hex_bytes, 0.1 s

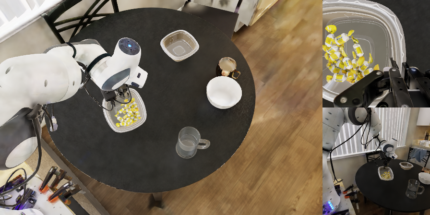R -189 935 547, -26 96 7, -45 -19 87, 9. Camera 1076, 0 89 45, 100 0 0

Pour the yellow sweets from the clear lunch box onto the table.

7F289C7FC77B82A803E51
